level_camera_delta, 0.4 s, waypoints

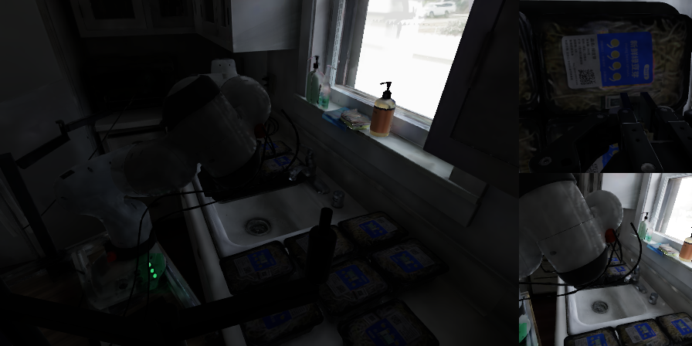R -114 515 949, 1 100 -4, -92 0 -38, 16. Camera 673, 0 53 85, 100 0 0

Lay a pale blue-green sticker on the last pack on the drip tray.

R510501474505498502484
